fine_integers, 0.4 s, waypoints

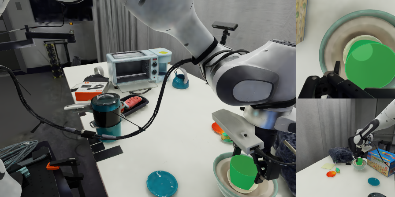R 640 -250 107, 1 -1 -100, 26 96 -1, 88. Camera 237 -435 519, 40 78 -47, 89 -45 0
63955,-25007,10696,4176,31057,-129,8816

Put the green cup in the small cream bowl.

64048,-24526,17892,4188,31096,-125,8819
